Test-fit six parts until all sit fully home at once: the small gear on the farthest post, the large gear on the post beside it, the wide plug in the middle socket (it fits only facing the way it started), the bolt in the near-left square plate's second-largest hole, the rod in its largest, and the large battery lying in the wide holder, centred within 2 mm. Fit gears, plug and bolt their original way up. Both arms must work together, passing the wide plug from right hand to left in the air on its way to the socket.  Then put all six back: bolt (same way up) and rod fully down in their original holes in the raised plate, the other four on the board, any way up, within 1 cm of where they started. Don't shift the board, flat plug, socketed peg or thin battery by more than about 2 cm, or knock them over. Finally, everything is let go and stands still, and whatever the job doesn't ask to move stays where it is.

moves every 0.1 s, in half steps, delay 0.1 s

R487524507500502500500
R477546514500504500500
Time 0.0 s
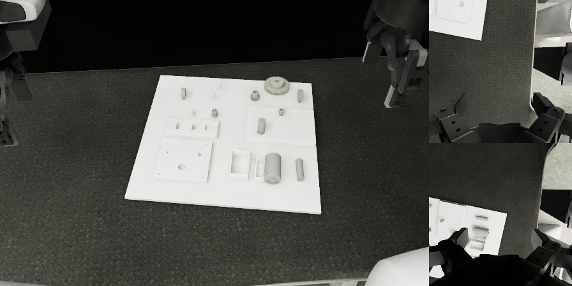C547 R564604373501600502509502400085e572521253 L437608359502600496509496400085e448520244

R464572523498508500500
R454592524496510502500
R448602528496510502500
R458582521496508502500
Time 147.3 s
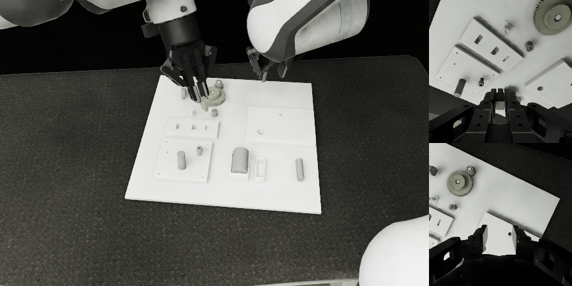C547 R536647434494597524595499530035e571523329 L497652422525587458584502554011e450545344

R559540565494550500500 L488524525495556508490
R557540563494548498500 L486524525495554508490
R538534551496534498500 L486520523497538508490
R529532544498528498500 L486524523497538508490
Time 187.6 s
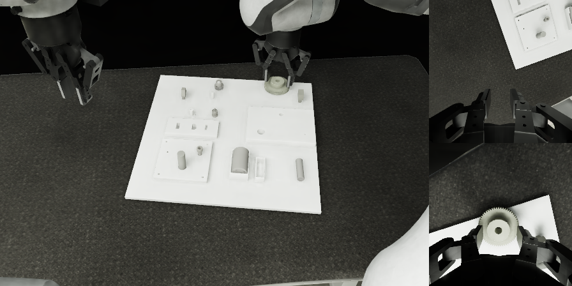C547 R542671458501600500591499458047e566550358 L449617384500600500590500456027e450513272

R498472500
R498462500
R486452497498502500500
R472446494496504500500
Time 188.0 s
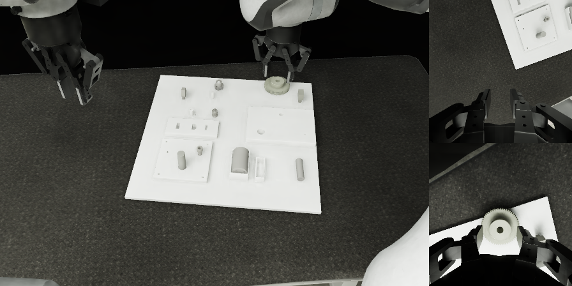C547 R542668459500600501590500457047e566549357 L449617384500600500590500456027e450513272

R443456491496514500495
R420470492496524500495
R416486495496526500500
R412496499496530500495
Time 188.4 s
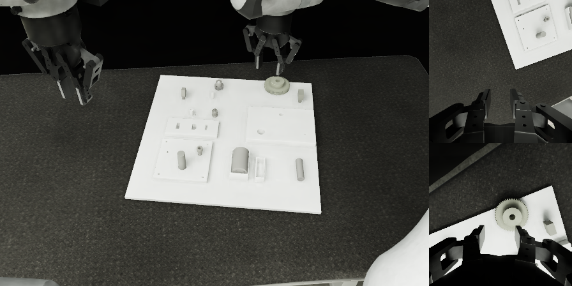C547 R534662458500600501587500450042e563546355 L449617384500600500590500456027e450513272

R413502505496534500495
R423506510496532500500
R427510514496530500500
R434514517496528500500
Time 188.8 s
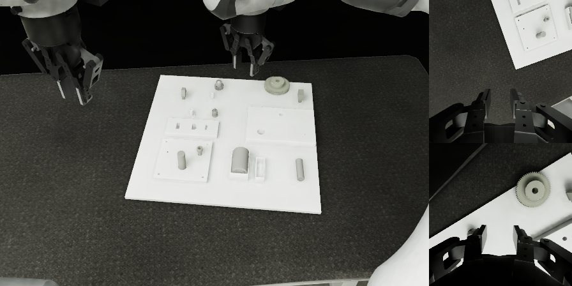C547 R521660456500600501578501437037e557546354 L449617384500600500590500456027e450513272

R442516519496526500500
R450516520496522500500
R460516519496516500500
R472522520496512500495
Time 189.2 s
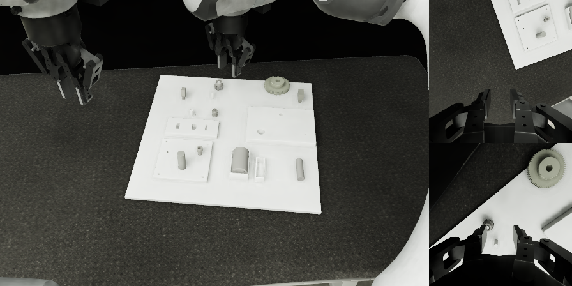C547 R511661456500600501570501428037e553549355 L449617384500600500590500456027e450513272

R480526518496510500495
R487528517496508498500
R489528517496506498500
R487528515496506498500
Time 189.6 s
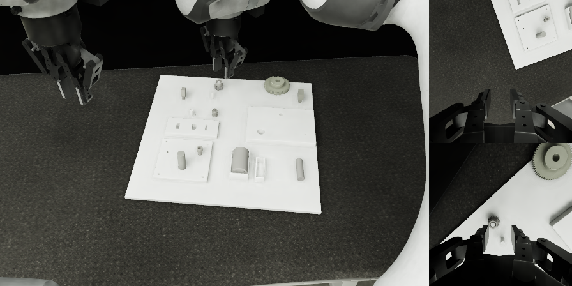C547 R509663456500600501566501425032e551551356 L449617384500600500590500456027e450513272

R487528515
R487524515
R491520515
R495514516
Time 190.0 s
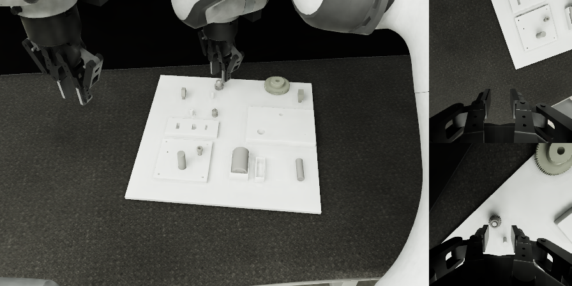C547 R507665456500600500565500424032e550553357 L449617384500600500590500456027e450513272

R497512516
R499510516
R497510516
R497508516
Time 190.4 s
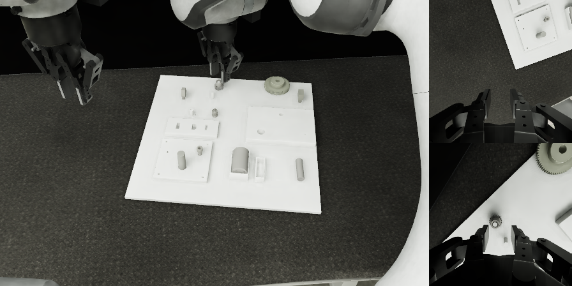C547 R507666457500600500565499424032e550554357 L449617384500600500590500456027e450513272

R497504514
R497500512
R500496506
R500494502
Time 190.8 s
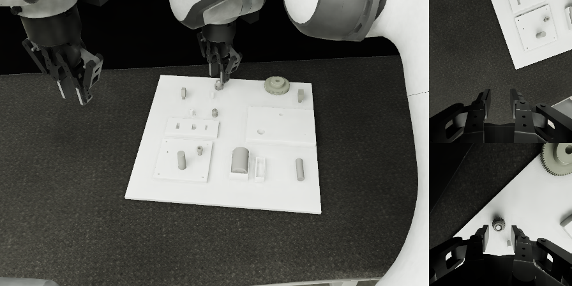C547 R506667459500600499564499423032e549556359 L449617384500600500590500456027e450513272

R502496500
R502498498
R502498496
R502498496
R502498496
R502498496
R502498496
R502498496
R502498496
R502508496
R502514496
R500520496
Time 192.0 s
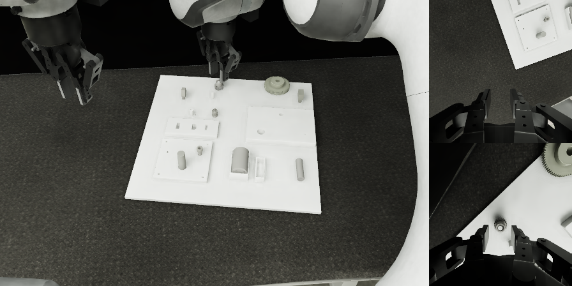C547 R506667459501600499564499423032e549557359 L449617384500600500590500456027e450513272

R500518498
R498520502
R498522504
R498522504
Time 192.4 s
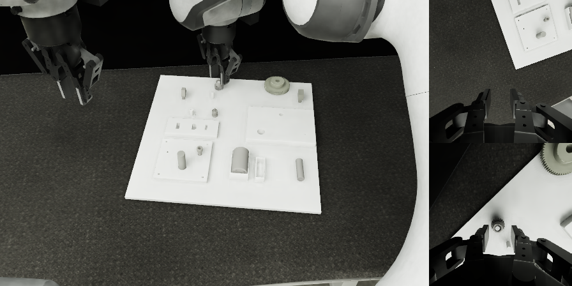C547 R507669458501600498564498424032e549557359 L449617384500600500590500456027e450513272

R498524506
R497520508
R497514510
R497510512
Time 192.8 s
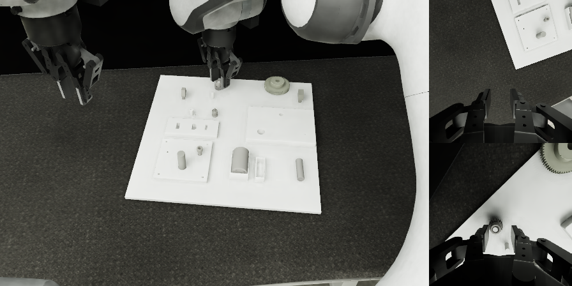C547 R507671457501600497564497424032e549558359 L449617384500600500590500456027e450513272

R495508512506500502500
R495508512506500502500
R495508512506500502500
R497508508
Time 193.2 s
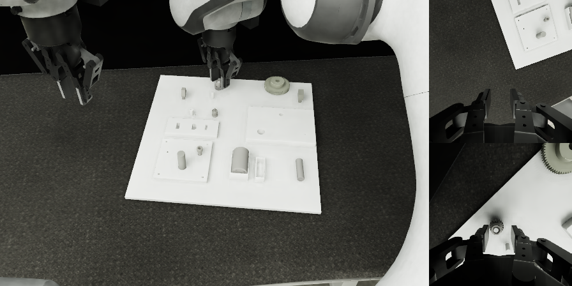C547 R507671458501600498564498423032e549558359 L449617384500600500590500456027e450513272

R498508506
R500506502
hold
hold
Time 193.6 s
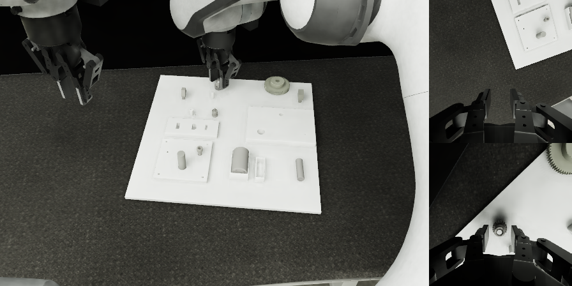C547 R506672458500600499564499423032e549559360 L449617384500600500590500456027e450513272

hold
hold
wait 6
R500498498500502500469
R500498498500500500469
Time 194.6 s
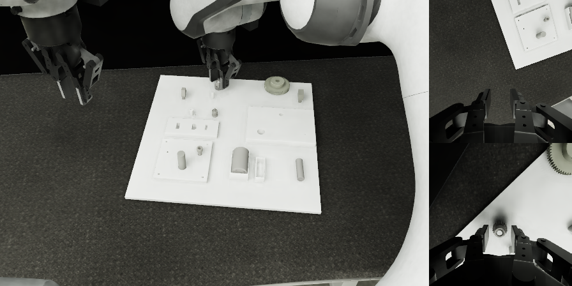C547 R506672459500600499564499423030e549559360 L449617384500600500590500456027e450513272

R500498498500500500472
R500498498500500500482
R500498498500500500486
R500498498500500500486
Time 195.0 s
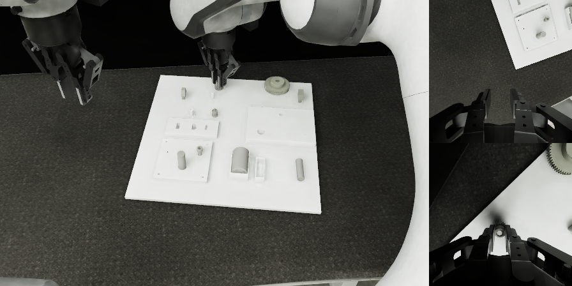C547 R506672458500600500564499423014e549558360 L449617384500600500590500456027e450513272

R500498498500500500486
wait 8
R500490500
R500480500
R500472500
R500468498
R502462496
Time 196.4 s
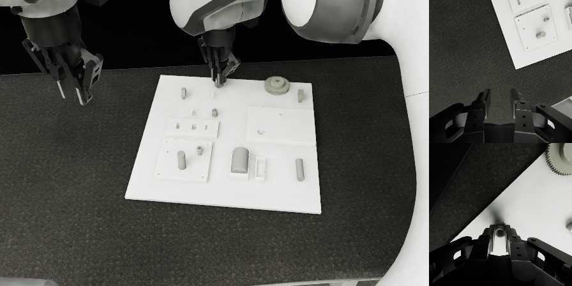C547 R506670459500600500564500423014e549557359 L449617384500600500590500456027e450513272

R502458496
R502452496
R502452494
R524466482
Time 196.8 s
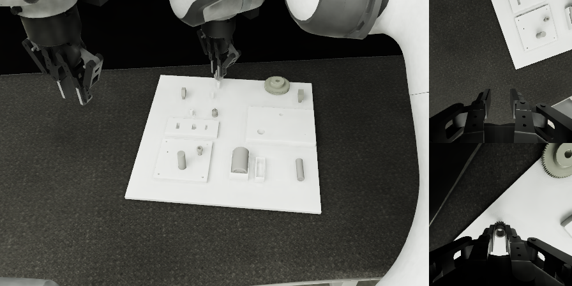C547 R506663459500600502564501423014e550553357 L449617384500600500590500456027e450513272

R545480469
R570490457494500502490
R586494453
R588494451
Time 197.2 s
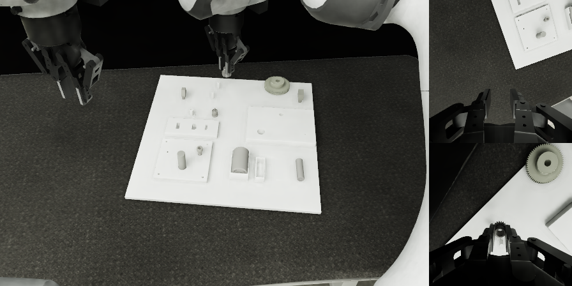C547 R513661457502600500563499422014e552549355 L449617384500600500590500456027e450513272

R580508454
R564518457
R547524464500496504490
R526520474500496504490
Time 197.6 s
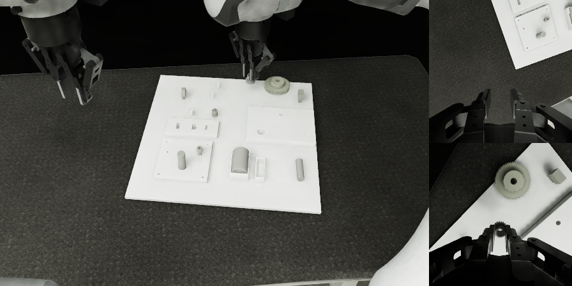C547 R527663450502600500563498422014e558543352 L449617384500600500590500456027e450513272

R509524485500496504490
R500524494500496504490
R498524502
R498526506
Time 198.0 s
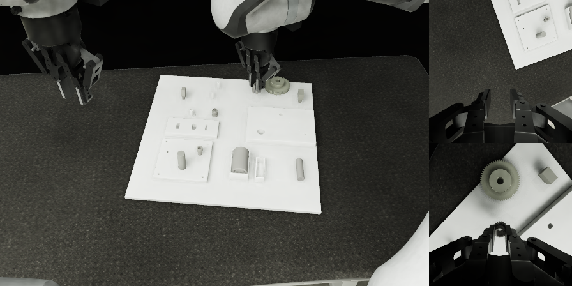C547 R528666447502600499563498422014e559542351 L449617384500600500590500456027e450513272

R497524510
R497526512
R497530514
R495530514
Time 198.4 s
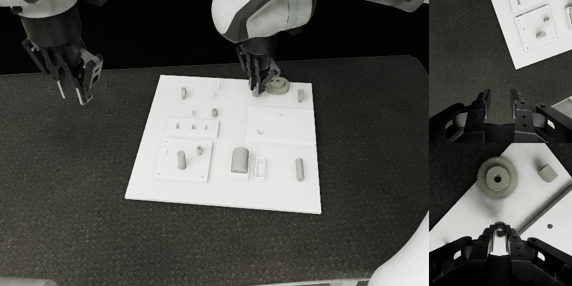C547 R529668446502600499563498422014e559542351 L449617384500600500590500456027e450513272

R495530516
R495526516
R497520516
R497516516
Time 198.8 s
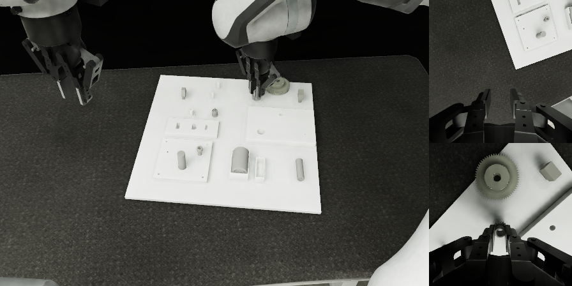C547 R529670446501600499563498422014e559543352 L449617384500600500590500456027e450513272

R497512518
R497512518
R495512516
R495512516
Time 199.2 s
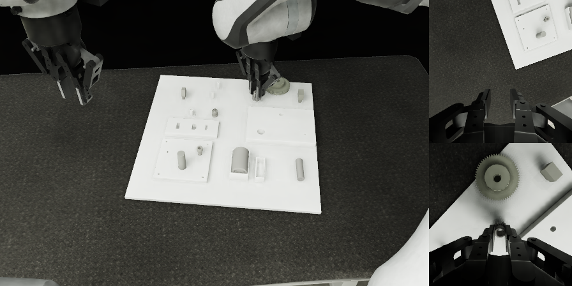C547 R529670446501600499563498423014e559544352 L449617384500600500590500456027e450513272

R495510514
R495506514
R495502510
R496498504
